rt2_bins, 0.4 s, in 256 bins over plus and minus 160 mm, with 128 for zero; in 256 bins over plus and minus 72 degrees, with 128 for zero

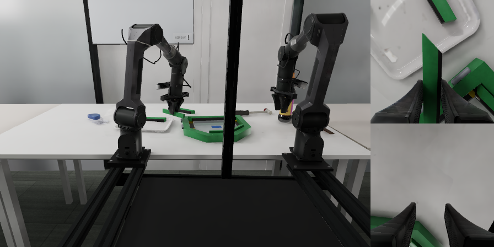R 235 -286 117, -1 0 -100, -98 -21 1, 37. L 313 174 84, 5 12 -99, 76 -65 -4, 22. Camera -757 90 386, 95 3 -32, 3 -100 -1

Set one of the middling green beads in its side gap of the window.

0 128 128 128 128 128 128 157 110 61 117 132 133 86 233
